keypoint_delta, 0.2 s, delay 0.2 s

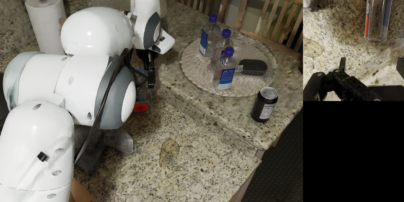R -9 790 814, 3 100 1, -15 -1 99, 82. Camera 985, 0 74 67, 100 0 0

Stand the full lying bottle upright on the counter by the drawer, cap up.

R420531532470498491496500502
